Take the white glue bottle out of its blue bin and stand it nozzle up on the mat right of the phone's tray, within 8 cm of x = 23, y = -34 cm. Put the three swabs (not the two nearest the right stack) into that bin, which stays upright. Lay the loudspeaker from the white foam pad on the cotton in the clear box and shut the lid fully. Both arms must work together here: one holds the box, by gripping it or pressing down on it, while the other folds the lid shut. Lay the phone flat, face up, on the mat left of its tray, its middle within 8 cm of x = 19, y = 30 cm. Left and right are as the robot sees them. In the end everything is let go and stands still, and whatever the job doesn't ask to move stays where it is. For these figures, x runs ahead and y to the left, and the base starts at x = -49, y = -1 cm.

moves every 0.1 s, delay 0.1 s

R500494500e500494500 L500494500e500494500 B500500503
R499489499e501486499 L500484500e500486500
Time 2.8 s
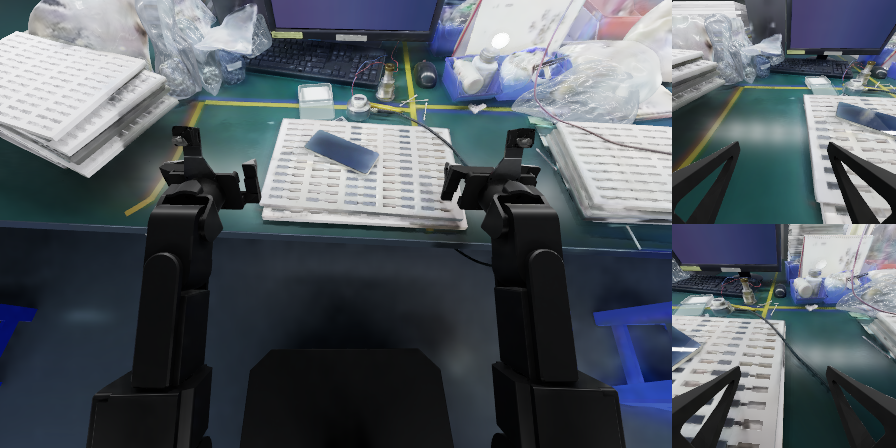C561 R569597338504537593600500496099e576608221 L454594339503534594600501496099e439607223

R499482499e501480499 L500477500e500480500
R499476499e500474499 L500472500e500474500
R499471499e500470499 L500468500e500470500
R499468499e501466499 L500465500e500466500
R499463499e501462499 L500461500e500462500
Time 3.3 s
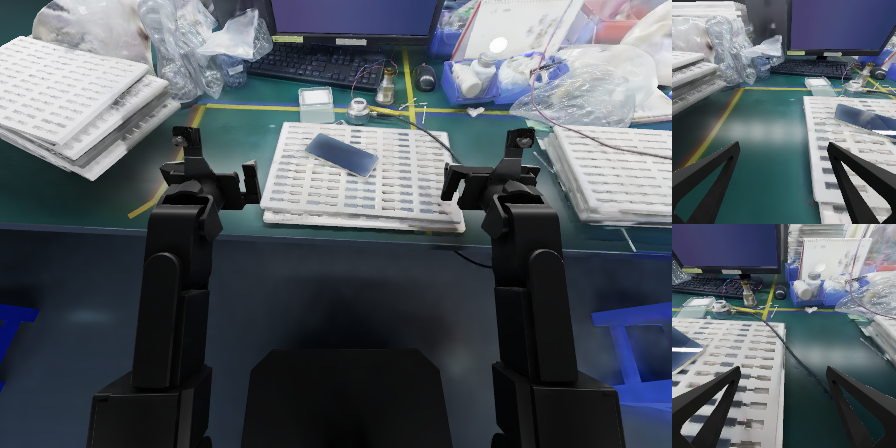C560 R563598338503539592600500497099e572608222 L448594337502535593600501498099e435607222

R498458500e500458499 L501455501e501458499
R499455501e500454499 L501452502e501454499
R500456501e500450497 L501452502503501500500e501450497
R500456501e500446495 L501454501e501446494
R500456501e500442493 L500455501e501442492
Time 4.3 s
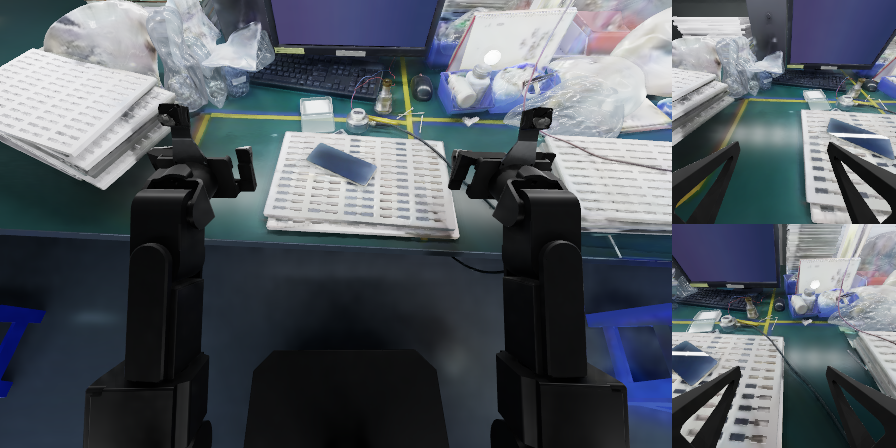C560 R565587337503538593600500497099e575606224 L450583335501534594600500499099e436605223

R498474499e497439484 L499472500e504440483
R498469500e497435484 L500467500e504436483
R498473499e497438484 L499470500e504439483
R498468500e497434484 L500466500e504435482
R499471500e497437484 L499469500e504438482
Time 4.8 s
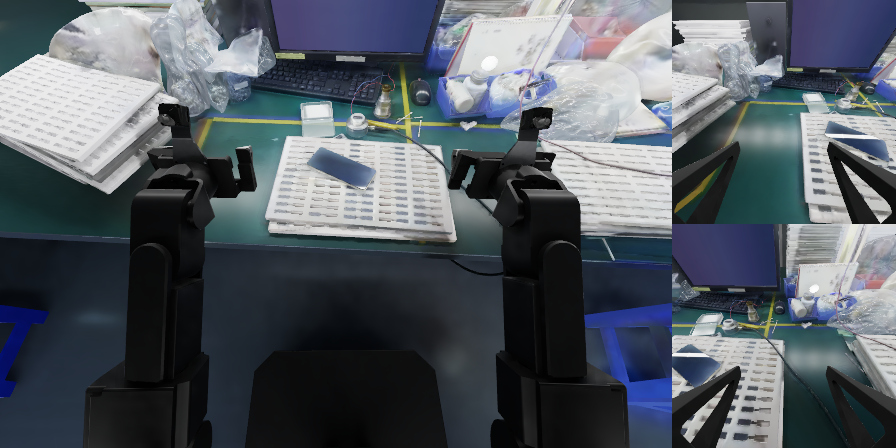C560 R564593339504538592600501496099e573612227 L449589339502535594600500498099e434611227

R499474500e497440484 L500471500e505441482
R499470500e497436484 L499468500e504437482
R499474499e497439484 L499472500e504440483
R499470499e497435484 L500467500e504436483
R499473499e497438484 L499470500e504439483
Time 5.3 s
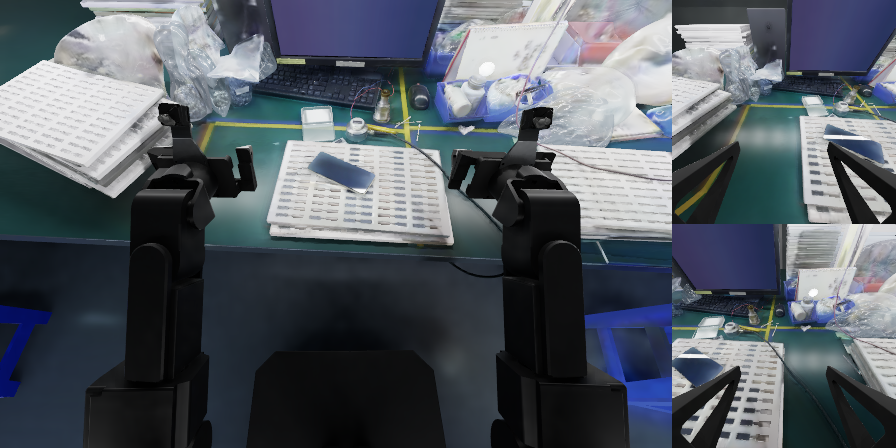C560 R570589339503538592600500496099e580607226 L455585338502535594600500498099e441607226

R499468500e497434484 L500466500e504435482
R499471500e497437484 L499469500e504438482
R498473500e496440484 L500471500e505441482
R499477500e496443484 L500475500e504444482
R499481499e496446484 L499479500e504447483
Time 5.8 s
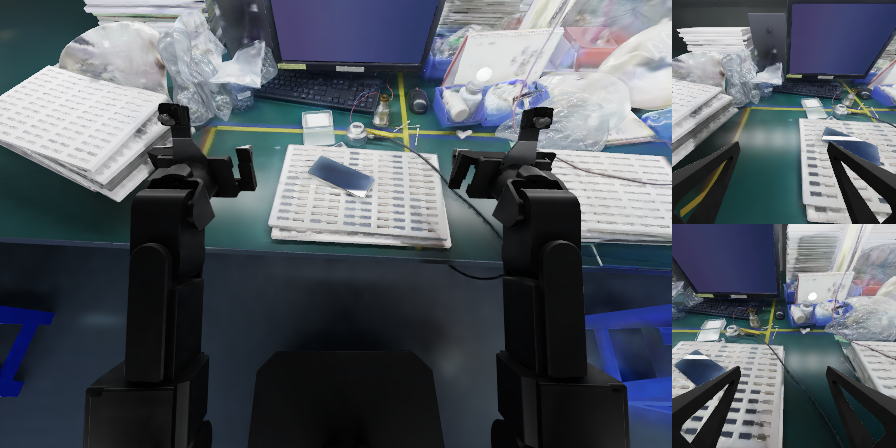C560 R567593340504537593600500496099e576612226 L452590339502533594600500497099e437612227

R499483499e496449485 L499482499e504450483
R499488498e496452485 L499484499e504453484
R499490498e496455485 L499485500e504456486
R499489498e496458487 L499485500e504459488
R500485500e497461490 L499485500e504462489
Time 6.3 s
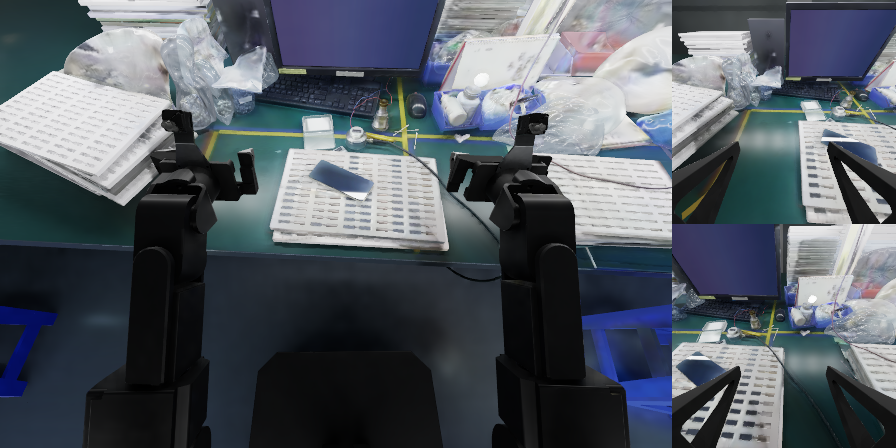C561 R564594337503537593600500497099e574610222 L449590335502533594600501497099e435609222

R500483500e497464492 L499484500e504465491
R500484499e497467492 L500483500e503468493
R500485499e498470493 L500483500e503471494
R499484500e498473496 L501484500e503474495
R499483500e498476497 L501484500e503477496
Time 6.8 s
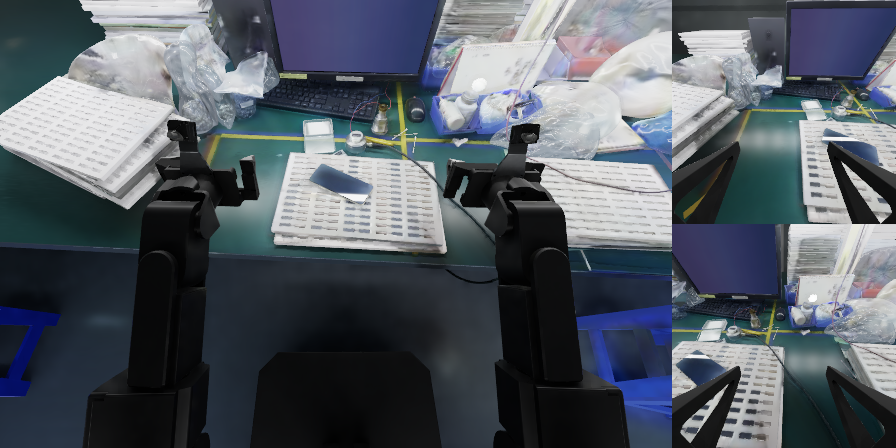C560 R565596338503537593600500497099e575608222 L450592336502533594600501497099e436608221

R499483500e498479498 L501484500e503480498
R499484500e498482499 L501484500e502482499
R499487500e498485499 L500486500e501485499
R499490500e498488499 L500489500e500488499
R499493500 L500492500e500491499
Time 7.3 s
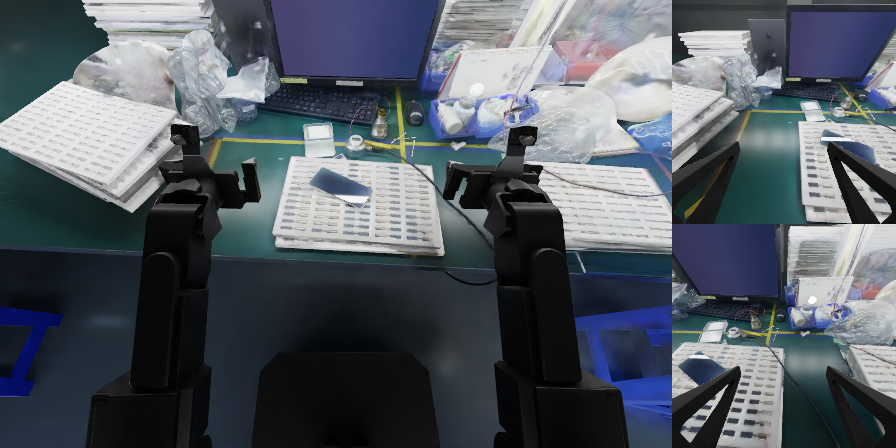C560 R564598339503538593600500497099e573609223 L449594338503533594600500497099e435609223

R499496500 L500495500
L500497500
L500498500
L500498500
L500498500
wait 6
B505501500
B509503500
B514504500
B518506500
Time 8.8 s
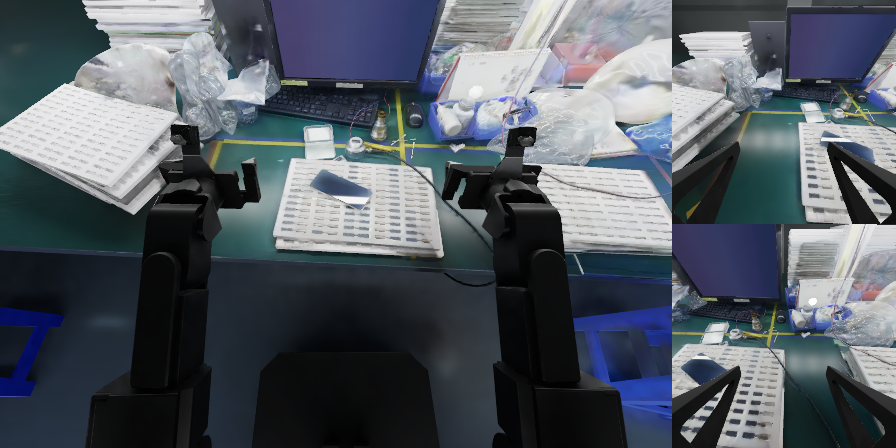C561 R564597338501538593600500499099e575609222 L449593335501533594600500499099e437608219

B519507500
B520507500
B520507500
B519507500
B519507500
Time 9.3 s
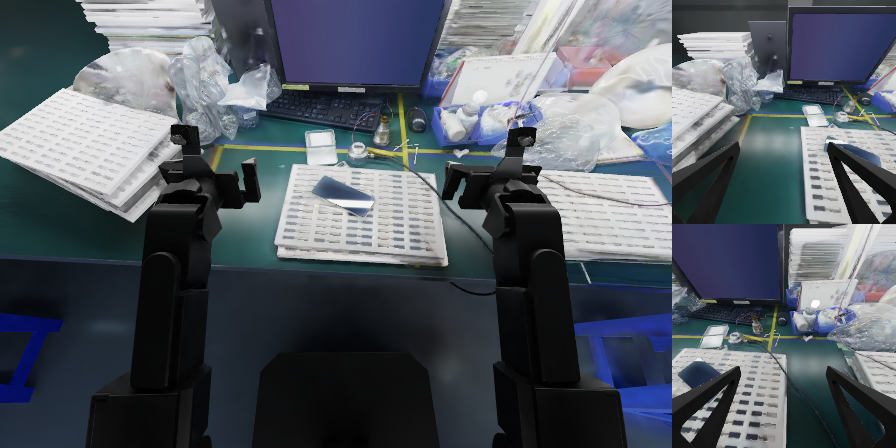C560 R564596341502538593600500498099e574607224 L450592339502533594600500497099e436607223

B519507500
B519507500
B520507500
B520507500
B520507500
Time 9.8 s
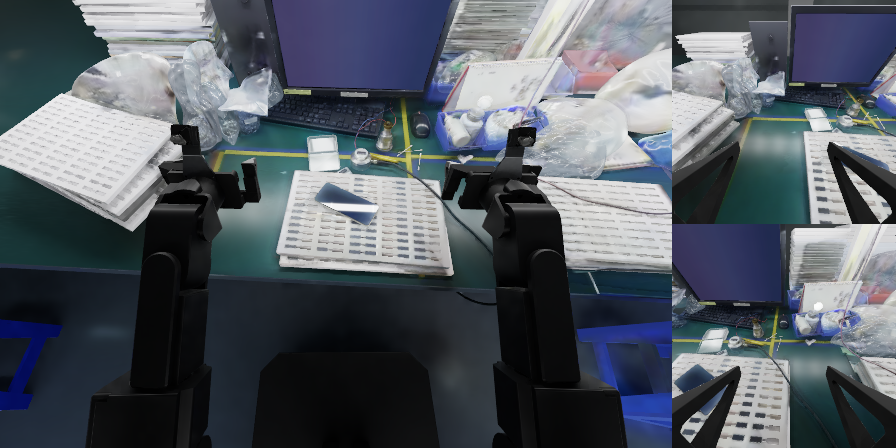C560 R559600335502538593600500497099e569611219 L445596334503533594600500497099e431610218

B519507500
B519507500
B519507500
B519507500
B520507500
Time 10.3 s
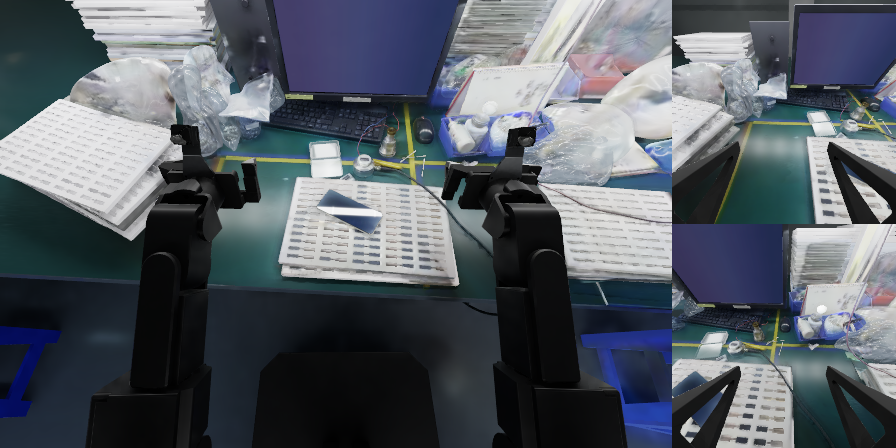C561 R564599339502538593600500498099e574610222 L449595337502533594600500498099e436609221

B520507500
B520507500
B520507500
B519507500
B519507500
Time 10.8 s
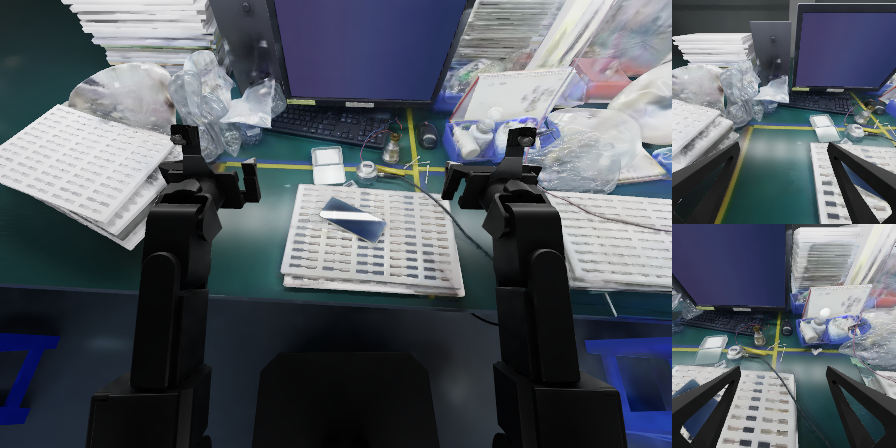C561 R563598337503538593600500496099e571609220 L448594337503533594600500496099e434609221

B519507500
B519507500
B519507500
B520507500
B520507500
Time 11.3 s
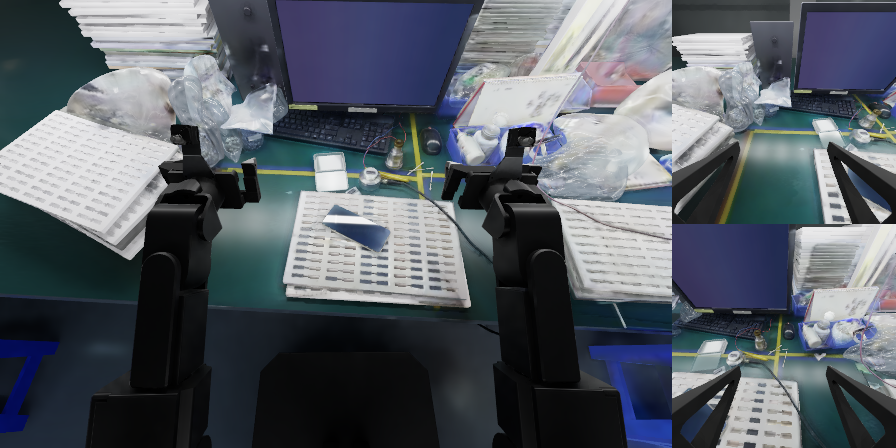C560 R567597339503538593600500497099e576608223 L452593339503533594600500497099e438608223

B520507500
B520507500
B519507500
B519507501
B519507501
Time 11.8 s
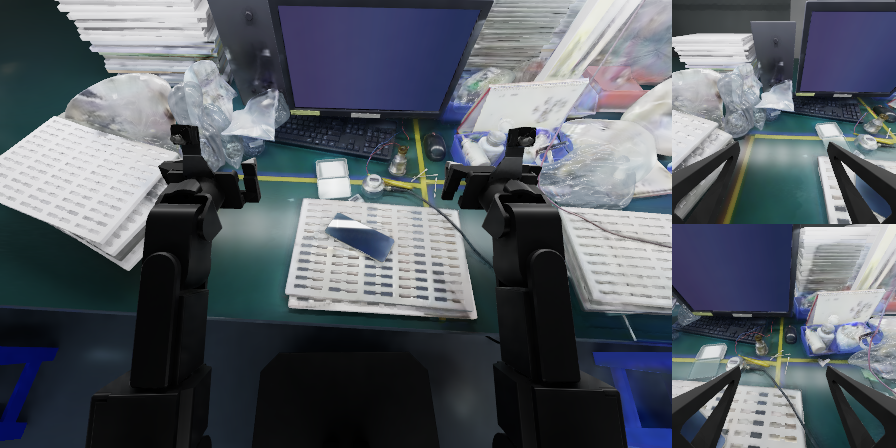C561 R563597338503538593600500497099e572608221 L448593337503533594600500497099e434607221

B519506500
B519506500
B519507500
B520507500
B520507500
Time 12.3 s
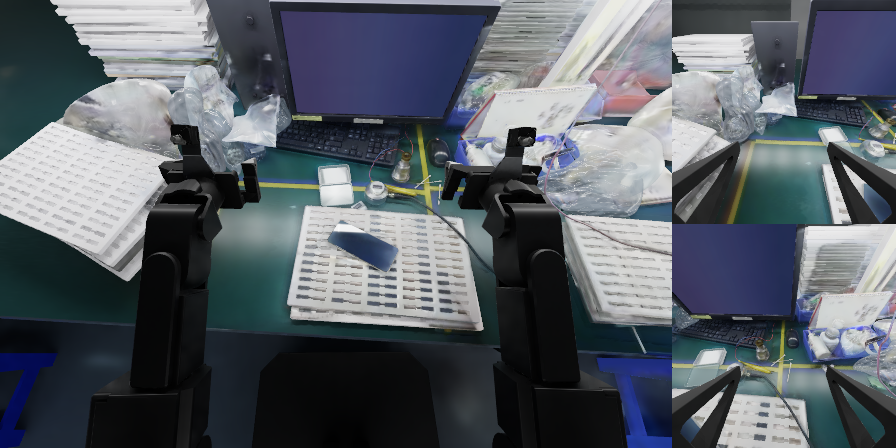C560 R564602340502538593600500498099e574613223 L449598339502533594600500497099e436612223

B520507500
B520507500
B519507500
B519507500
B519507500
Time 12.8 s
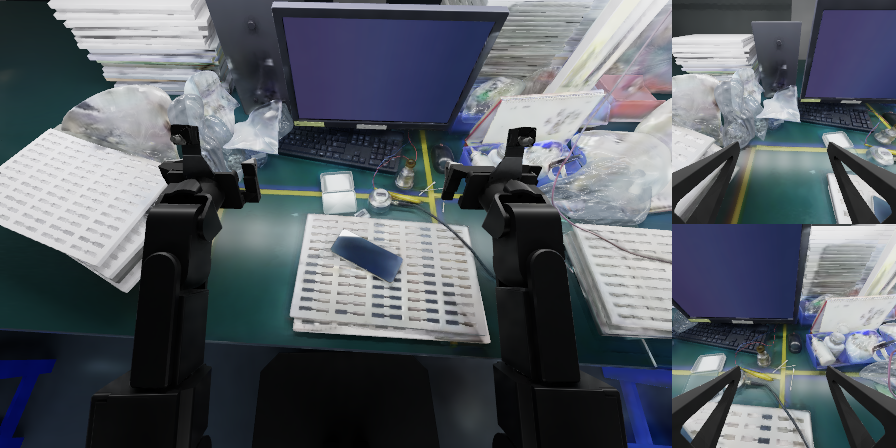C560 R562597341503538593600500497099e571608224 L448593340503533594600500497099e433608225

B519507500
B520507500
B520507500
B520507500
B519507500
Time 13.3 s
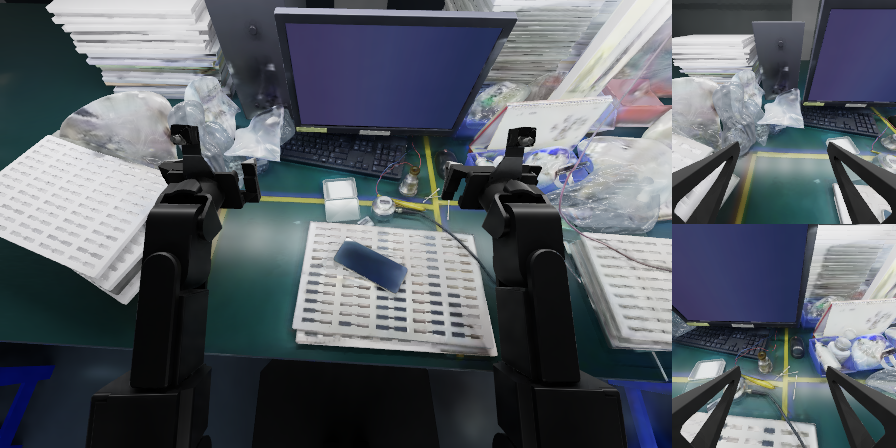C560 R565597340502538593600500498099e574609223 L450593338502533594600500498099e437608222

B519507500
B519507500
B519507500
B520507500
B520507500
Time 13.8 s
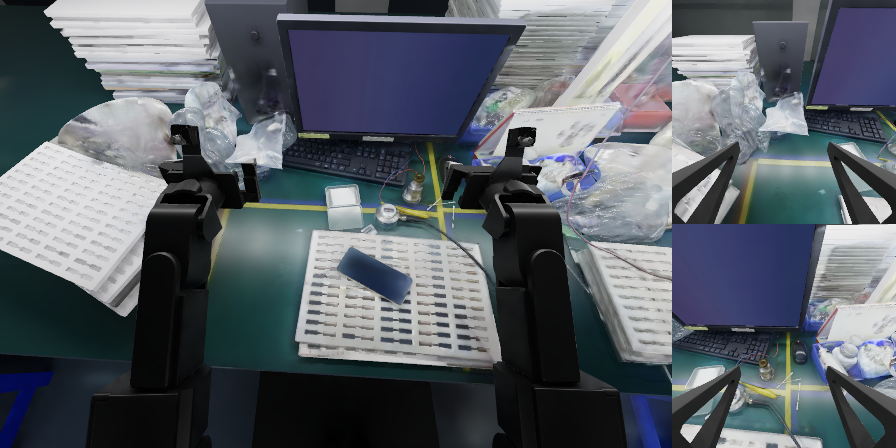C560 R565593340502538593600500498099e576604224 L451589338502533594600500498099e438604222

B520507500
B520507500
B519507500
B519507500
B519507500
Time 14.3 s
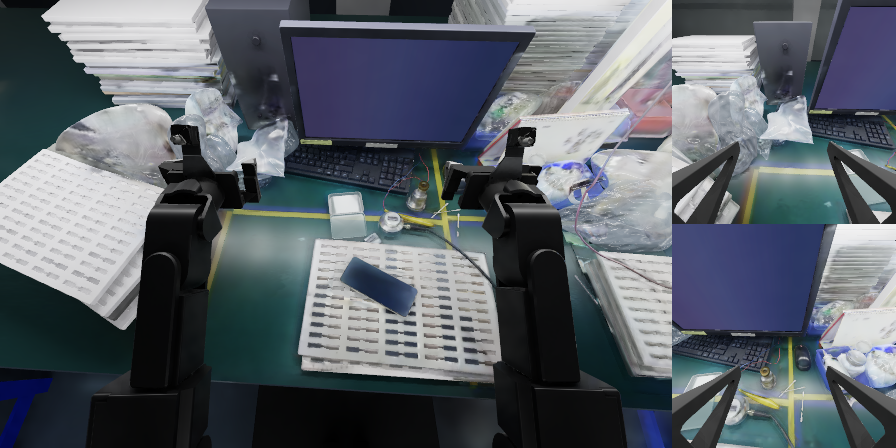C560 R563597339502538593600500498099e573608222 L449593337502533594600500498099e435607221

B519507500
B519507500
B519507500
B520507500
B520507500
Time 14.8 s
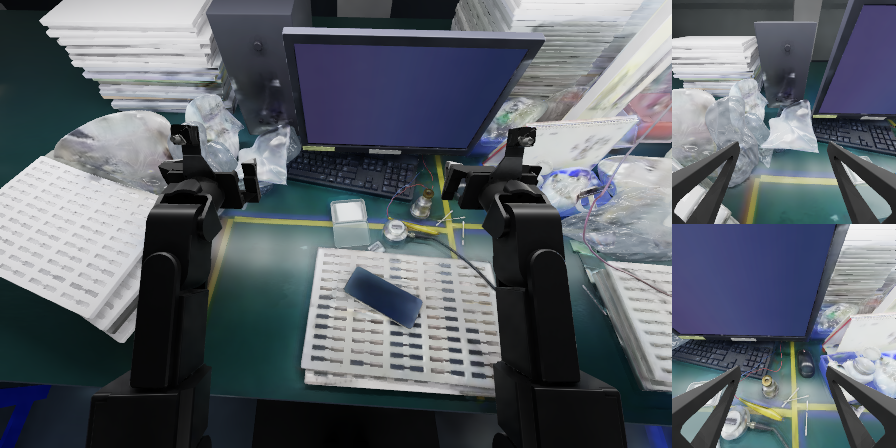C560 R564599343501538593600500499099e574610226 L449595340501533594600500498099e437609224

B520507500
B520507500
B519507500
B519507500
B519507500
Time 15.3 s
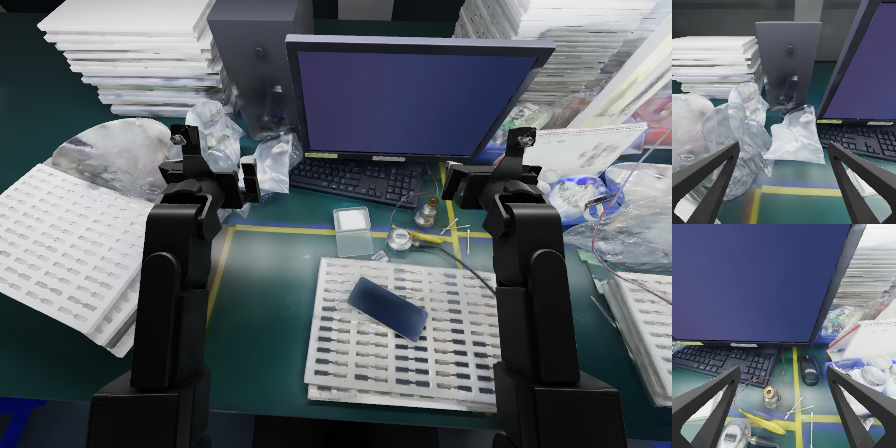C561 R564596341502538593600500498099e574608225 L449592340502533594600500498099e437607224

B519507500
B519507500
B520507500
B515505500
B510504500
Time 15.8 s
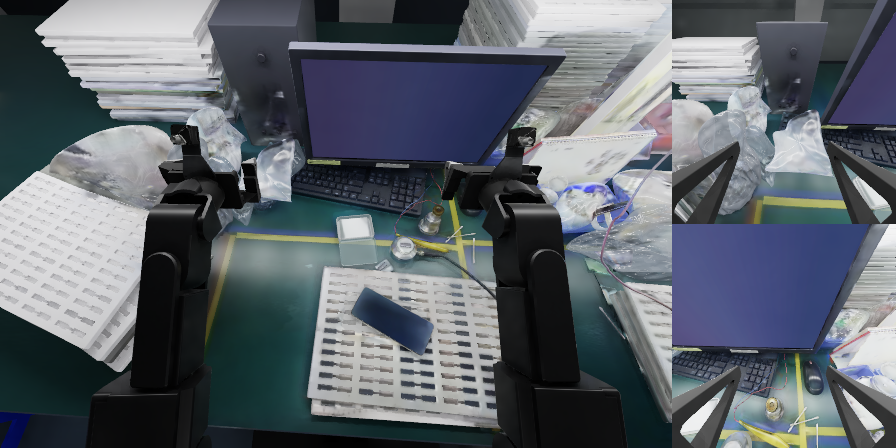C561 R564597335504538593600500496099e571608218 L449593336504533594600500495099e434608220

B505502500
hold
hold
hold
R507503498496499500463
R515505496492498499463
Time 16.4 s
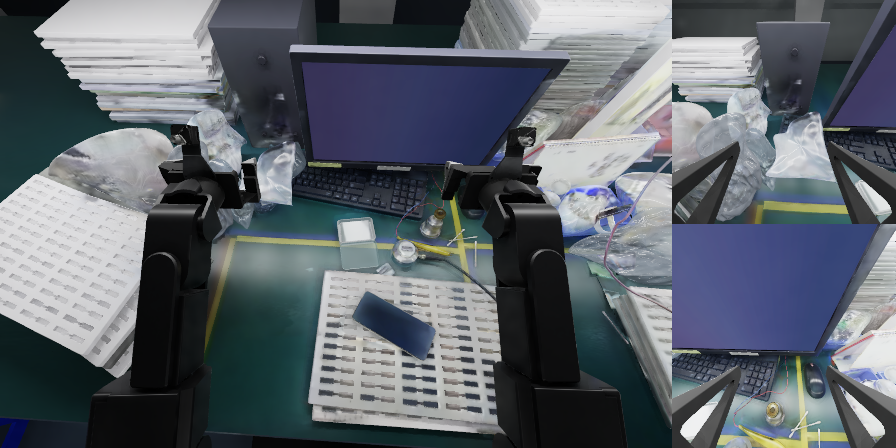C560 R562599342501540592600501498085e575608227 L448594342503533594600500497099e434609226

R535509492484496497477
R552511490478495496500
R569509490474494493500
R572514488470493494500
R576516488469493493500
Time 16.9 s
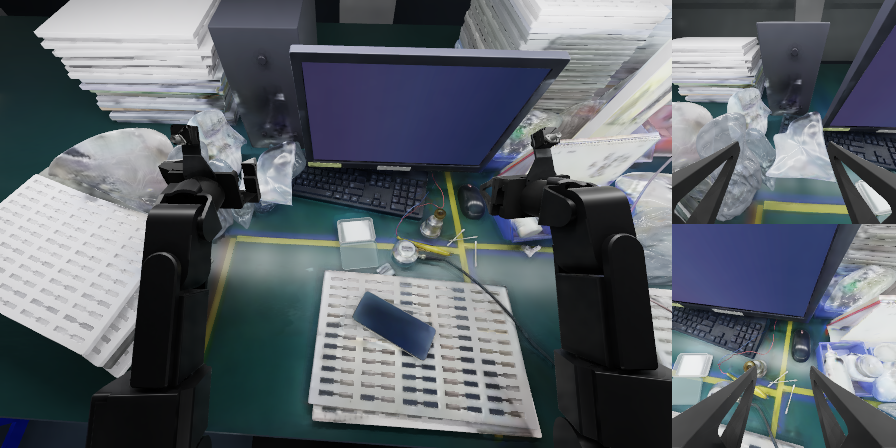C560 R582609334492577564599500513061e595599230 L448594342503533594600500497099e434609226

R574518488468494494500
R559519492474496494500e556453520
R544519495479497496500e546456519
R526530493487496496500
R517535499496500499500
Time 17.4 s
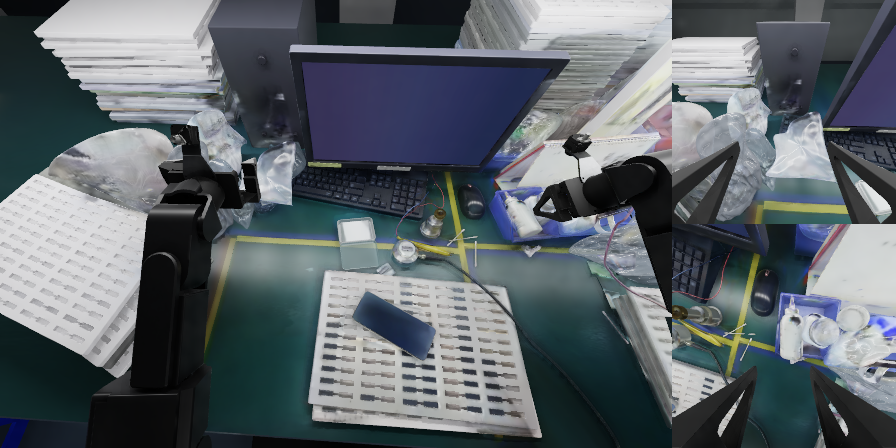C560 R608618330493596529597500523061e619583237 L448594342503533594600500497099e434609226

R505535496497501500500e506493500
R501530496e506492501
R502517493497499498500
R506505494
R506500496
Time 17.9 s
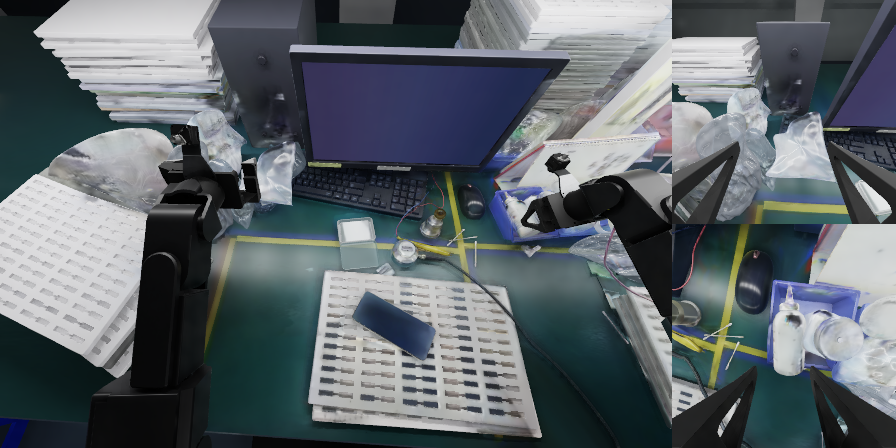C560 R607630330493596527597501523061e620581239 L448594342503533594600500497099e434609226

R505500497
R505500497
R505500497
R504499497
R502500498
hold
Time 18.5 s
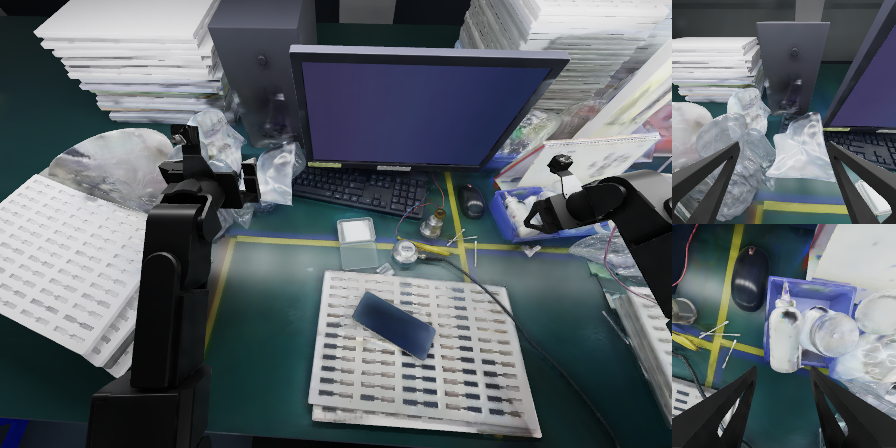C560 R608630329494596526597500522061e621580238 L448594342503533594600500497099e434609226

hold
hold
R502506498500499500500
R504512496
R505518494
R503519495e502497501
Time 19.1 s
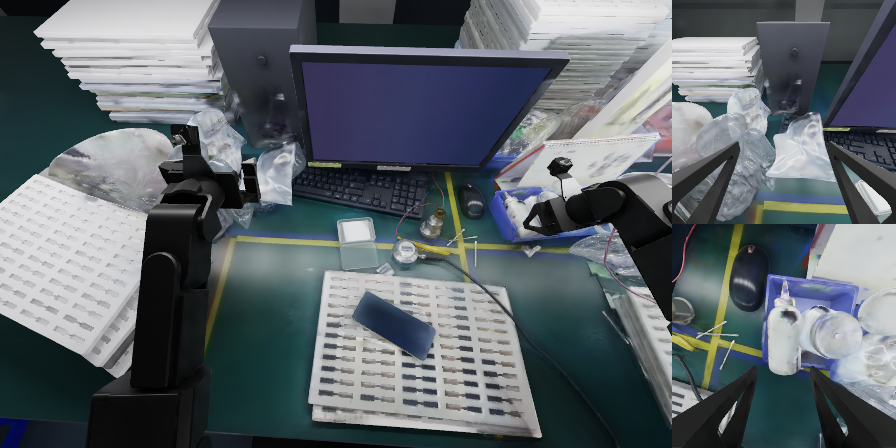C560 R609633329493596528597500523061e621580238 L448594342503533594600500497099e434609226

R501516498e502496503
R501513497
R501509500
R499508501
R499509501
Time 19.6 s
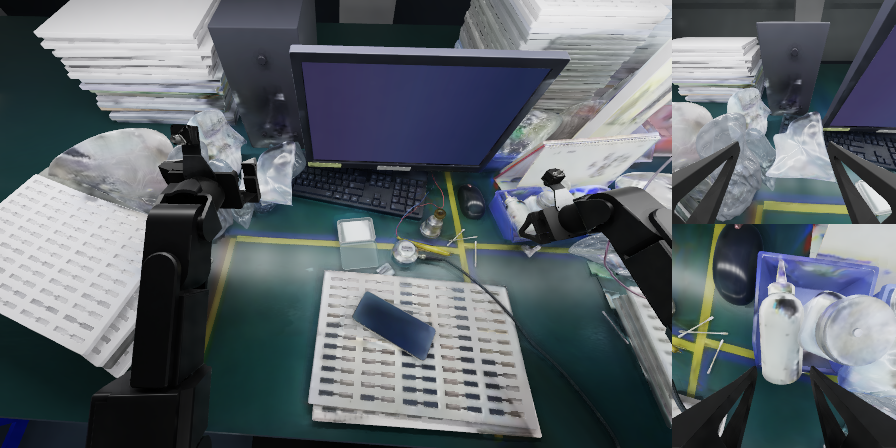C560 R610638328494596527597500523061e622580238 L448594342503533594600500497099e434609226

R498509501
R498506502
R496503502
R495501502
R495501503
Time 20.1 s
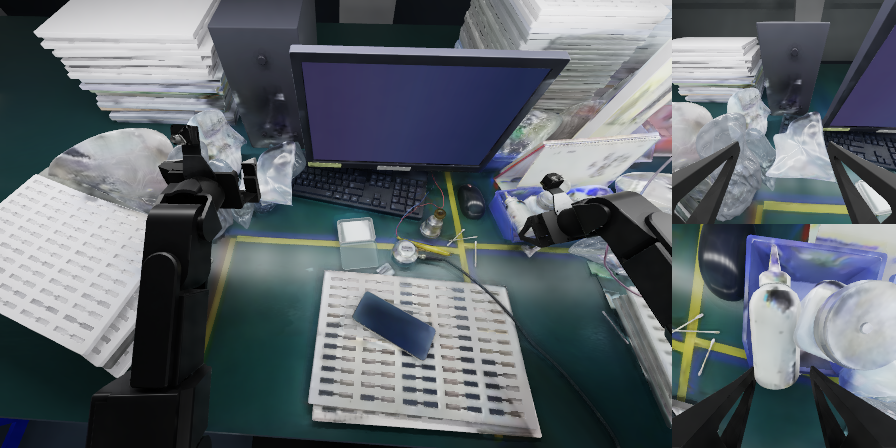C560 R611641328495596526597499522061e622580238 L448594342503533594600500497099e434609226

R495500503
R495501503
R495501502
R496500502
R498499503
R500498502
R499498502
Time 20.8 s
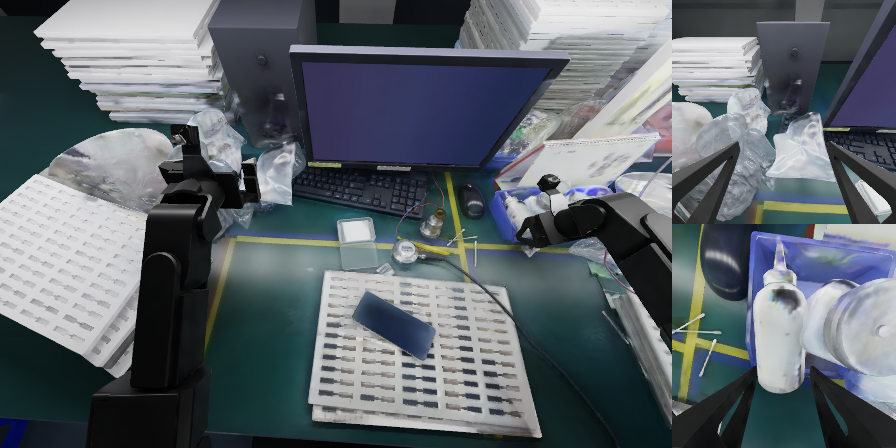C560 R610642328494596526597500523061e621580238 L448594342503533594600500497099e434609226

R499498501
R499498501
R499498501
R500498501
hold
R500499501500499500460
R500499501500499500460
R501499500500500500460
R501499500500500500460
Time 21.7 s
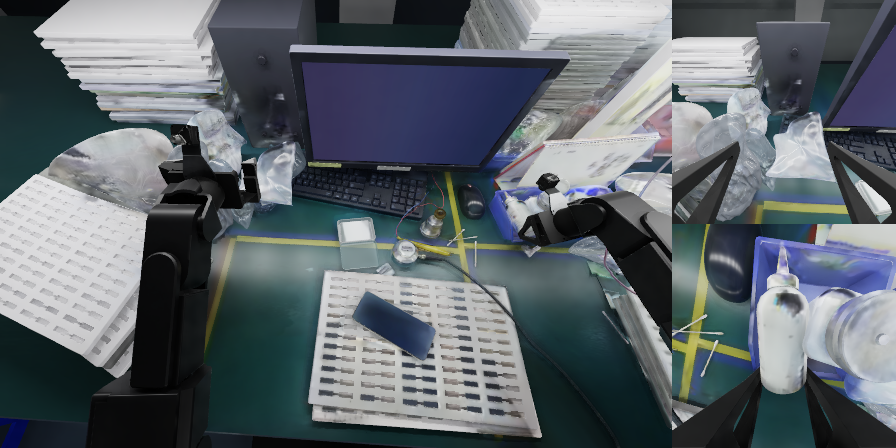C560 R610641328494596526597500524045e621580238 L448594342503533594600500497099e434609226

R501499500500500500460
R501499500500500500460
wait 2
R501493500
R501488501
R501484497
R501481492
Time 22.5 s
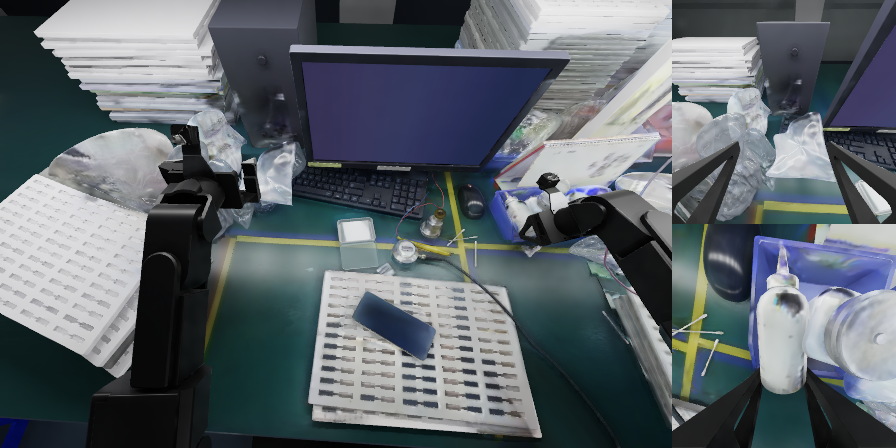C560 R609640328493597524597501523045e622579236 L448594342503533594600500497099e434609226

R507481476
R511488458
R514494440
R515492436
R516495432499502499490
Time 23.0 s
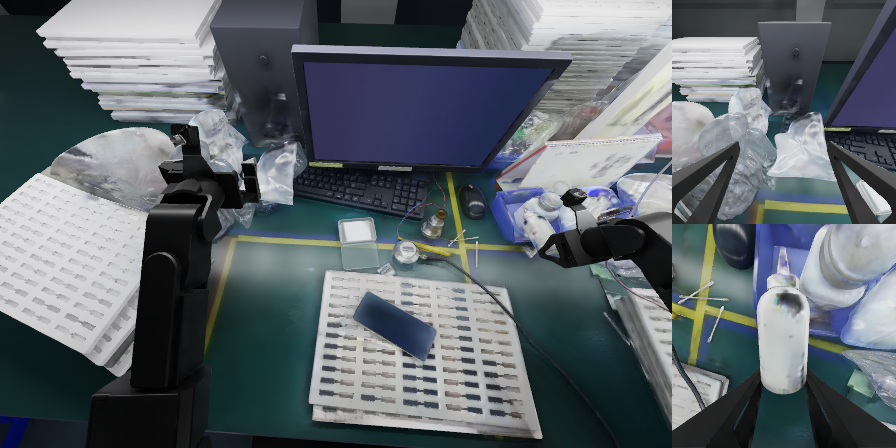C560 R615636307493596526597501522045e626573220 L448594342503533594600500497099e434609226

R515499433498505499490
R510505437498505499490
R508508441498506500490
R505511457498505500490
R501517467498503500490
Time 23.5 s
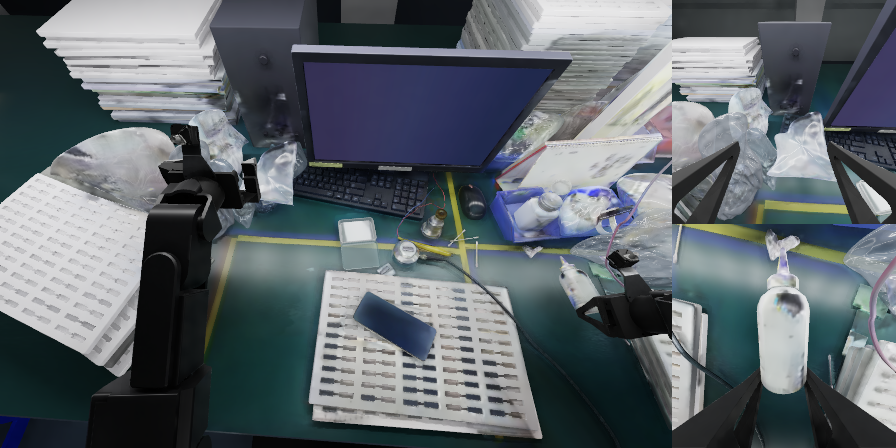C560 R622641279497597522599501512045e627564198 L448594342503533594600500497099e434609226

R500517484
R501517490
R502516492
R499513495
R499506499
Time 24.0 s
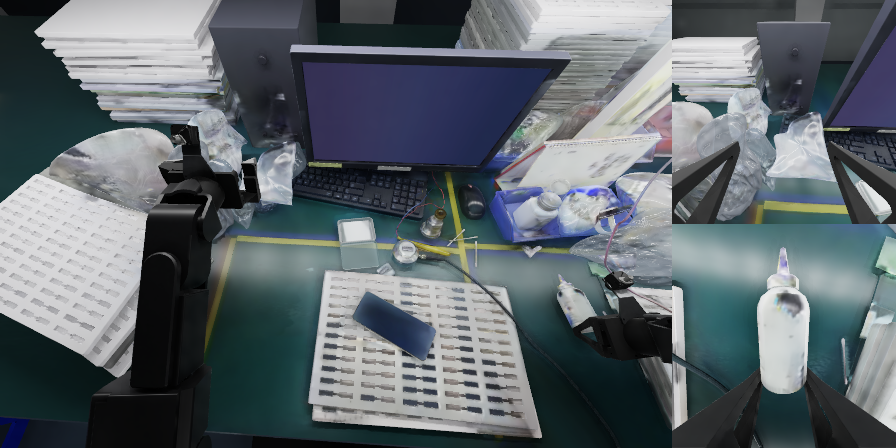C560 R623647276498597523599500511045e625565194 L448594342503533594600500497099e434609226

R500502499
hold
hold
R499501499500500500518
R499501499500500500518
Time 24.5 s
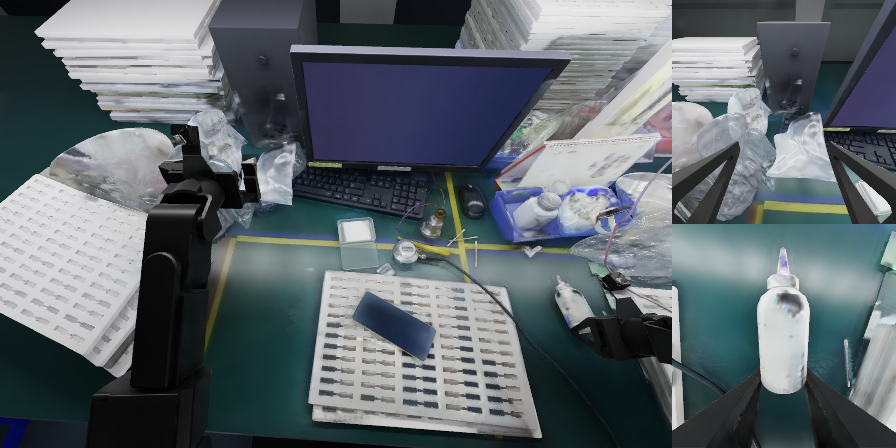C560 R623648276498597523599500511045e625566195 L448594342503533594600500497099e434609226

R499501499500500500516
hold
hold
hold
hold
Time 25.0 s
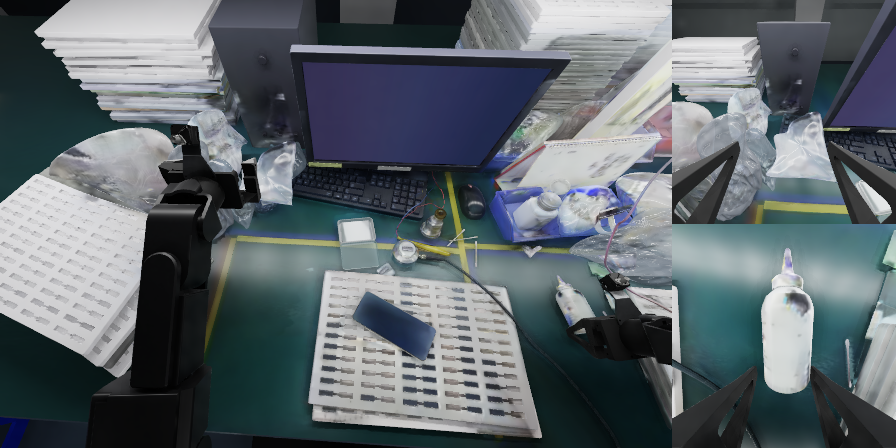C560 R623648275498597523599500511061e624567197 L448594342503533594600500497099e434609226

R500499507497500500500
R499499515494500500500
R498498529492500499500
R498497533491500499500
R500495532493500499500
R503495525493500498500
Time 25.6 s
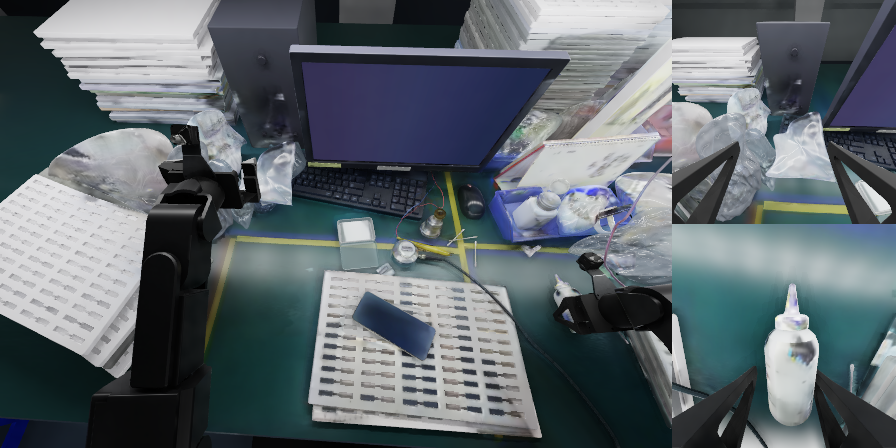C560 R620649287499600509599501510061e625572207 L448594342503533594600500497099e434609226

R503498511496500499500
R505497505
R505498498
R505498497
R505498497
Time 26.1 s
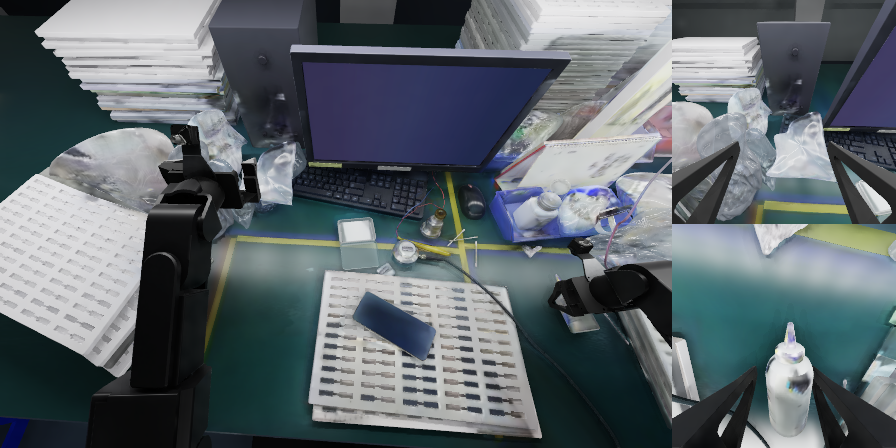C560 R620649290499600505599501510061e625574213 L448594342503533594600500497099e434609226

R505498497
R503497499
R502499498
hold
R500499498
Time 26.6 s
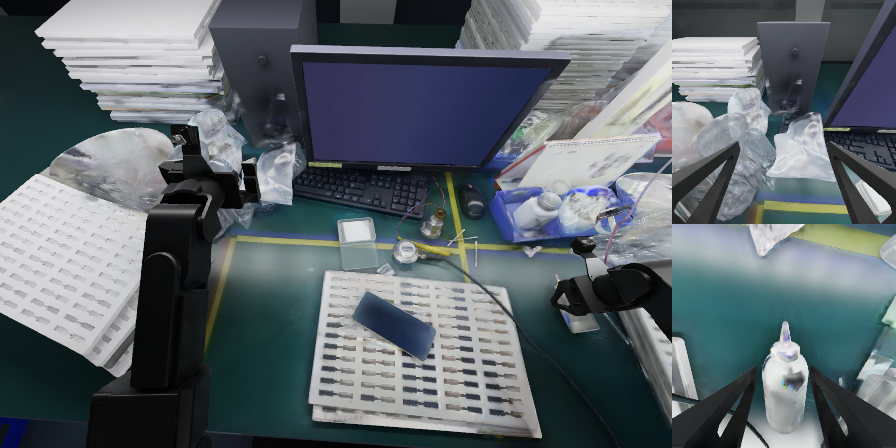C560 R621648290499600505599500510061e626573213 L448594342503533594600500497099e434609226

R500500498
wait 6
R500499500500500500460
R500499500500500500460
R500499500500500500460
R500499501500500500460
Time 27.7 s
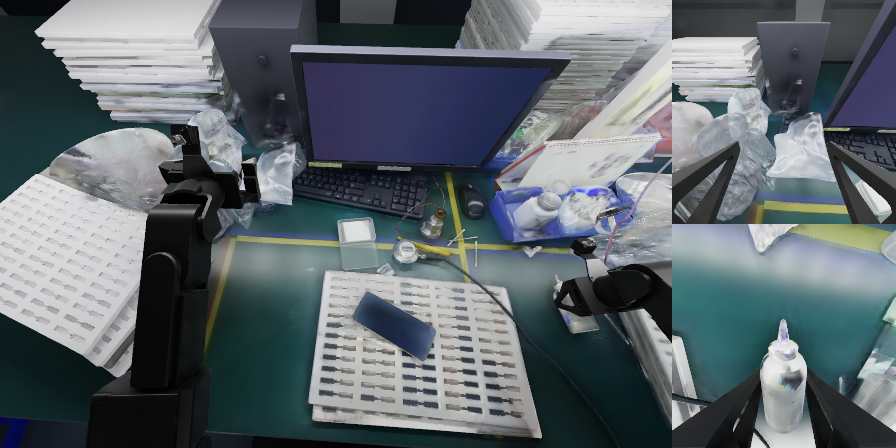C560 R621648290499600505599500510045e626573213 L448594342503533594600500497099e434609226

R500499501500500500460
R500499501500500500460
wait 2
R500493502504501500490
R500487503507502501490
R499482501510502501490
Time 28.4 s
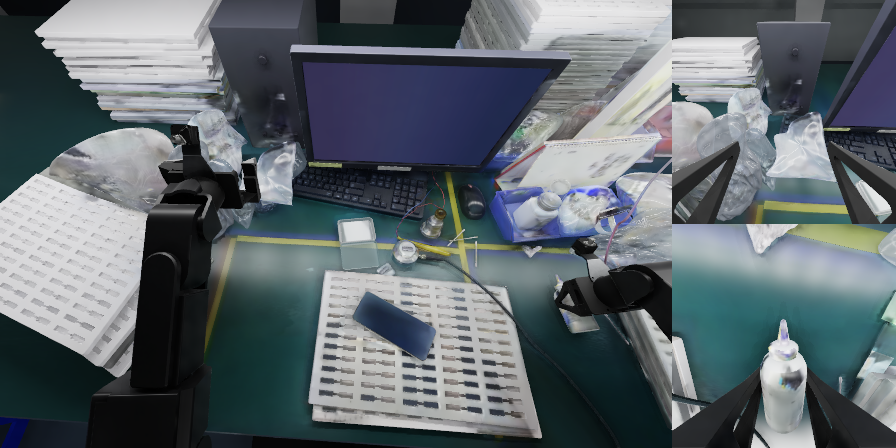C560 R621648289499600508600501508045e625573211 L448594342503533594600500497099e434609226

R498478504513503500490
R497482504516503499490
R495488504518503498490
R493493499523506498490
R491493498528508498490
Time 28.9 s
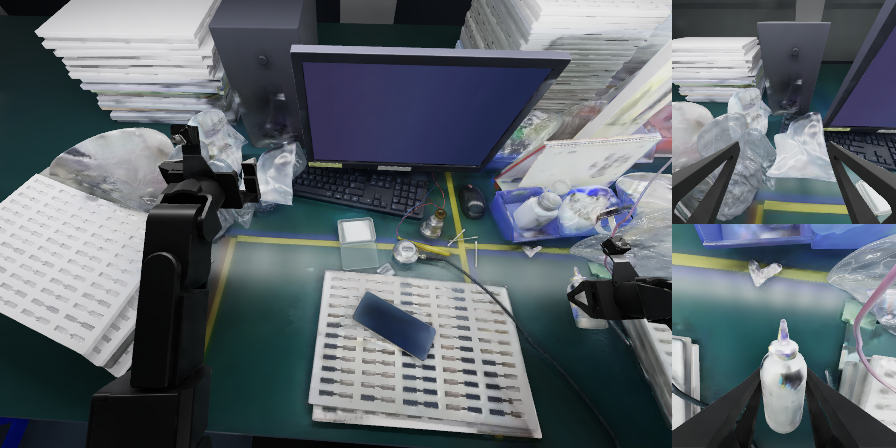C560 R623641292503594534600496502045e623572201 L448594342503533594600500497099e434609226

R493492495529509497490
R493489497531508497490
R496488497531509496490
R497490495530510496490
R497492495530510497490
